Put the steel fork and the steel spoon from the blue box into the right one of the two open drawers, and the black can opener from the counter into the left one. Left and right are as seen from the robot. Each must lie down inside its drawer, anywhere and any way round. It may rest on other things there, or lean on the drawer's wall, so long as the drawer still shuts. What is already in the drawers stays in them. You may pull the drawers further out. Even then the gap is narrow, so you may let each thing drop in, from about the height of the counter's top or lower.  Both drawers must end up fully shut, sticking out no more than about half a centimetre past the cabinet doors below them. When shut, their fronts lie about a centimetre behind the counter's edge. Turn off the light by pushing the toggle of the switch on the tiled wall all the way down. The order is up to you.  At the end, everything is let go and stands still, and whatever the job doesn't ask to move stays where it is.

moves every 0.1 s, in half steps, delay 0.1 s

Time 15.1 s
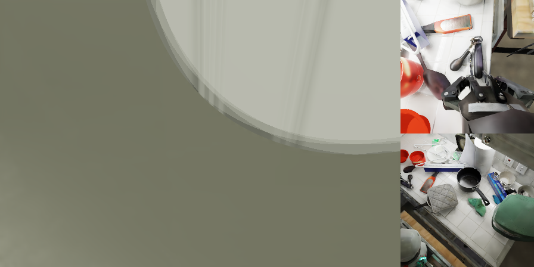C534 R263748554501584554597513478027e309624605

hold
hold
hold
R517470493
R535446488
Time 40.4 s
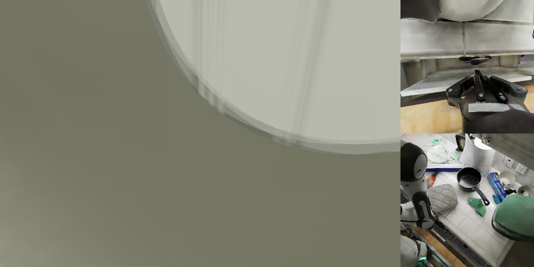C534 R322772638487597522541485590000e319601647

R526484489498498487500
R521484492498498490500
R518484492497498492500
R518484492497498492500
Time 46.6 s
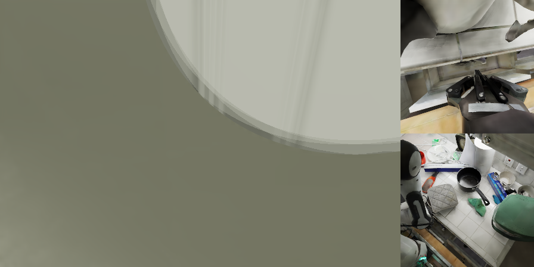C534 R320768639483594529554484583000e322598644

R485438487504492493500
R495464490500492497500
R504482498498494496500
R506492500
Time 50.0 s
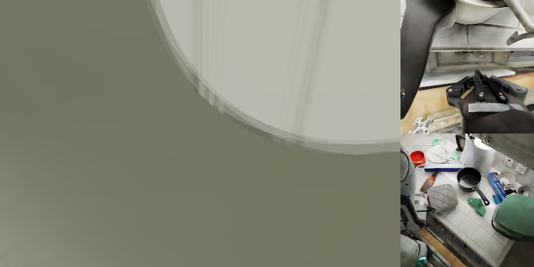C534 R325762636498597525538478590000e331592643

R477518517503502506500
R477518517503502506500
R477518517503502506500
R482518514503502506500
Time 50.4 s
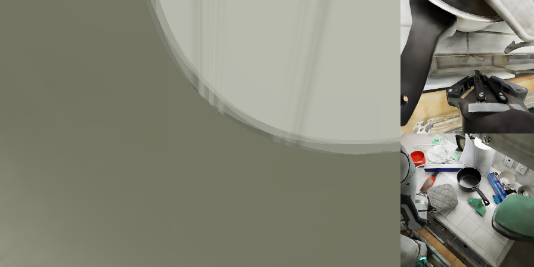C534 R322762637496597526538478590000e331592643

R488518511e474516498
R492518509
R493518507
R493518505
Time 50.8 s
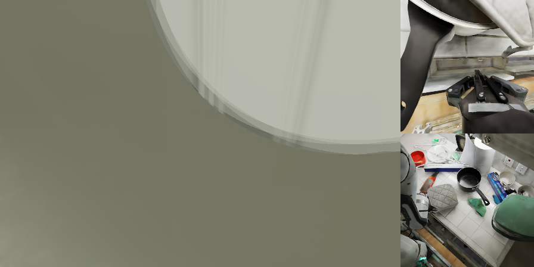C534 R321762638495596526538478590000e331592643

R493518502
R494516503
R496514502
R499510501
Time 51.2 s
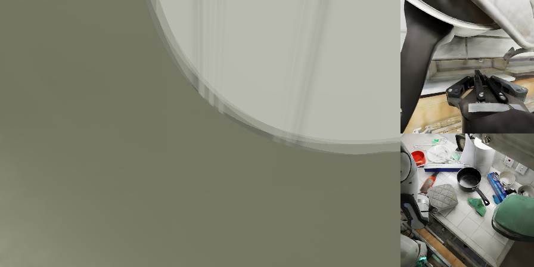C534 R320764639494596526539478590000e329593643

R500504500
hold
hold
R499496501
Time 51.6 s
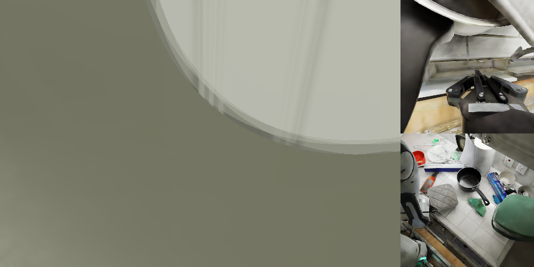C534 R320765638494596527539478589000e327595643

R499496501
R499496501
R499496501
R499496501
R499496501
R499496501
R507478498500500497500
R514462494501502493500
R533460487499502489500
R546462479495500488500
R543470482494498489500
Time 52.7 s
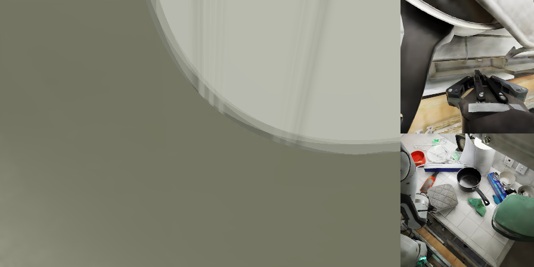C534 R323762638498596528540475588000e330592643

R539488484491498489500
R533502487487500491500
R528508487487500491500
R522514490488500492500
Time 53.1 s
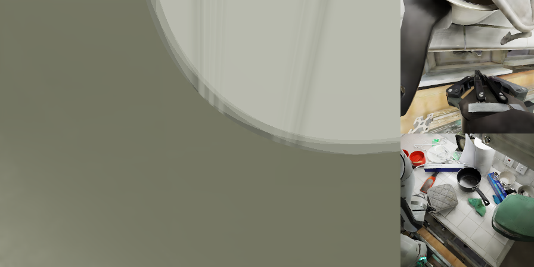C534 R326761636500597525538477590000e333591642

R519520491490502493500
R517524491491502495500
R511528491491504495500
R507530490491504495500
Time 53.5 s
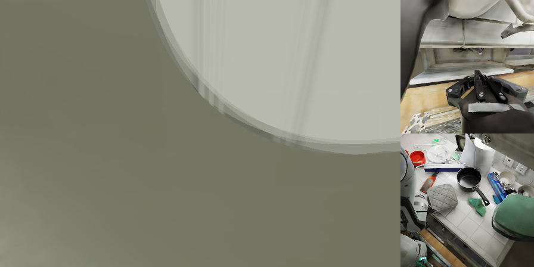C534 R328762637500597523537478590000e331592643

R507530490491504495500
R505526488493504493500
R505520488493502493500
R505520488495502493500
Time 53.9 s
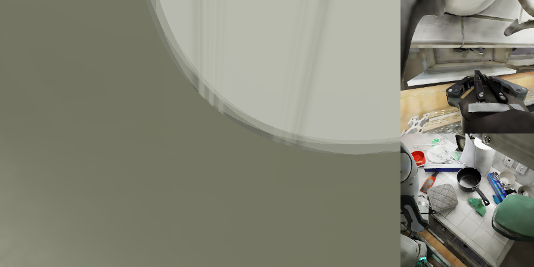C534 R328764637499598522538480590000e329593644

R505520488495502493500
R505520488495502493500
R505520488495502493500
R505520488495502493500
R505520488495502493500
R505520488495502493500
R505520488495502493500
R505520488495502493500
R505520488495502493500
R505520488495502493500
R500520492496502496500
R491518495
R484518497497502497500
R477518501497502500500
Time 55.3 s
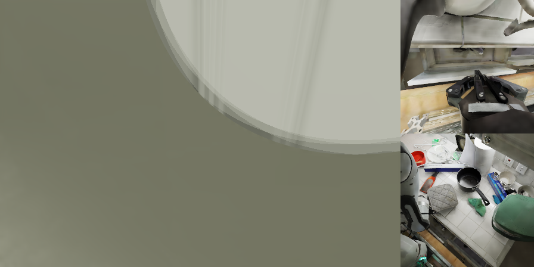C534 R328764637499598522538480590000e329593644

R477518501
R476518503
R485516502500502500500
R490514502
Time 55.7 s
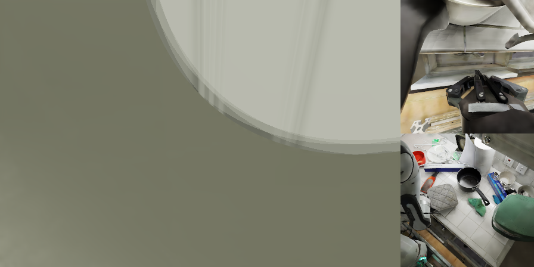C534 R324764637497598522539481590000e328594644

R490512505
R489510503500500500500
R489510503
R494510503
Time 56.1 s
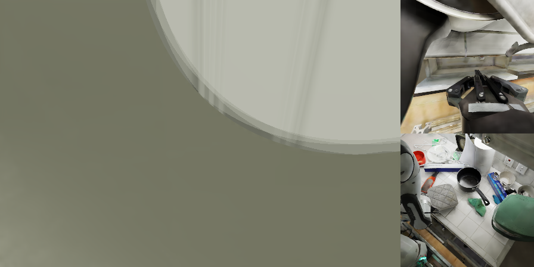C534 R322764638496597523539481590000e328594644

R499510501
R501510501
R501510501
R503510500
R503510500
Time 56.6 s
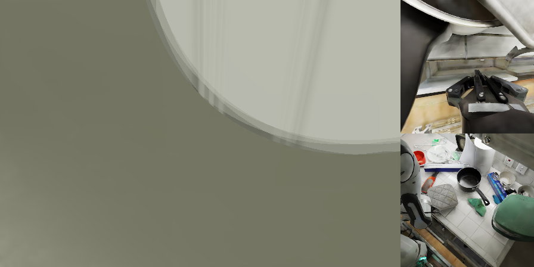C534 R321765638495597523539481590000e327594644

R504508498
R503506497
hold
hold
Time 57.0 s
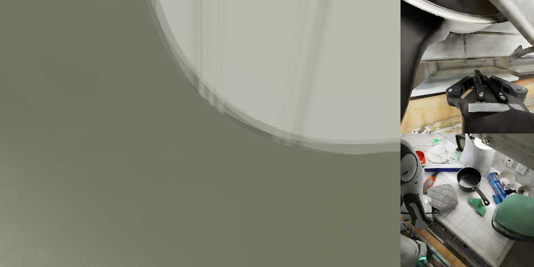C534 R322766638497597522539481590000e326595645

hold
hold
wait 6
R502474507514506499500
R502452513527514497500
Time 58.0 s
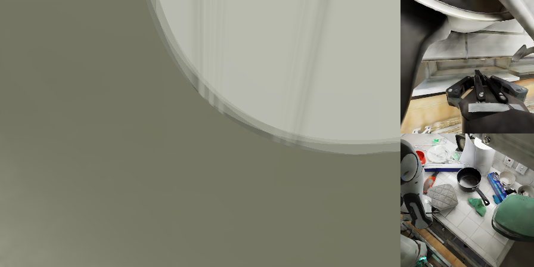C534 R322766638497597523540480590000e327595644

R507426517539520495500
R511406515547520496500
R515392516548520498500
R521386519550520499500
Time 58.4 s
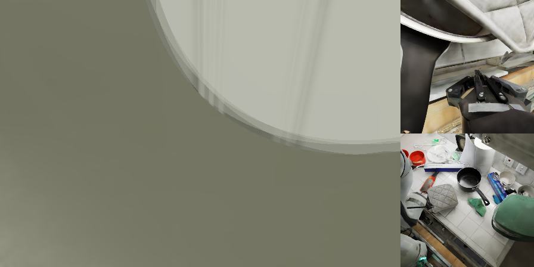C534 R321760640505592539547463580000e334591640

R518374498545520498500
R516366477541518496500
R506372433522512496500
R495380398505506494500
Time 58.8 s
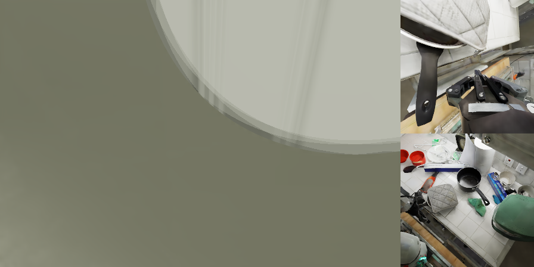C534 R324741639514578561555443561000e354584633

R487410389493502493500
R486434390487498491500
R486454396485498489500
R494470420488500489500
